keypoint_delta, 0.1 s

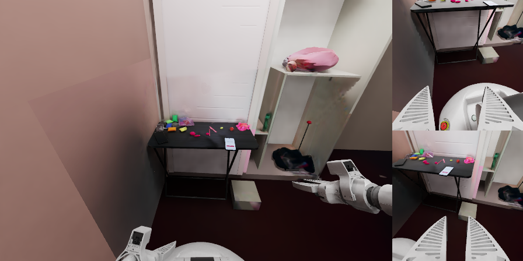R 429 513 449, -16 65 75, 98 0 21, 44. L -145 668 308, 14 71 69, 98 0 -21, 119. Base. Camera 645, 0 50 86, 100 0 0

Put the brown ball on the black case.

R500500500496500499505500501 L500500500 B510499503
